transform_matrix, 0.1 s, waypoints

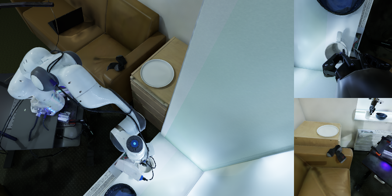R 558 -411 326, -1 -3 -100, -81 58 -1, 38. Camera 599 -587 1434, 2 46 -89, 100 -5 0
matrix: -0.581 -0.814 -0.006 0.558 -0.813 0.581 -0.034 -0.411 0.031 -0.015 -0.999 0.326; gripper: 0.038

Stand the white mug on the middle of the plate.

matrix: -0.582 -0.812 0.042 0.568 -0.813 0.581 -0.034 -0.413 0.003 -0.054 -0.999 0.317; gripper: 0.037
